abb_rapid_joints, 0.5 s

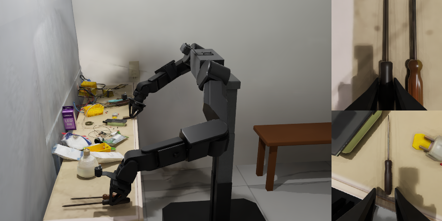R joints -30 61 58 -122 -60 -33 57, 472 -259 19, 40 16 -90, 37 -93 0, 29. L joints 25 -64 -22 62 65 -17 -57, 557 601 25, 44 0 -90, -1 -100 -1, 23. Torso joints 66. Base. Camera 484 1768 787, -9 -93 -34, -99 10 0
T_ROB_R: MoveAbsJ [-30.4,61.2,58.4,-121.7,-60.1,-32.7,57.1], vmax, fine, tool0;
T_ROB_R: g_MoveTo 28.9;
T_ROB_L: MoveAbsJ [24.5,-64.4,-21.9,61.8,64.9,-16.8,-56.7], vmax, fine, tool0;
T_ROB_L: g_MoveTo 23.1;
Set_torso [65.7];
Set_base [0.0,0.0,0.0];

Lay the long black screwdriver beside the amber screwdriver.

T_ROB_R: MoveAbsJ [-30.2,60.9,58.6,-121.1,-59.9,-32.5,56.9], vmax, fine, tool0;
T_ROB_R: g_MoveTo 29.9;
T_ROB_L: MoveAbsJ [24.5,-64.1,-22.0,61.3,64.6,-17.0,-56.3], vmax, fine, tool0;
T_ROB_L: g_MoveTo 0.0;
